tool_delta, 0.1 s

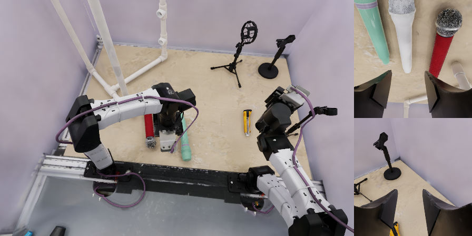R 419 614 414, 66 -3 75, 75 6 -66, 44. L -28 744 361, -1 100 -2, -99 -2 -12, 56. Camera 869, 2 89 46, 100 -2 0

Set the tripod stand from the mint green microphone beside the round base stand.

R471560445480495491502 L500500500500500500501
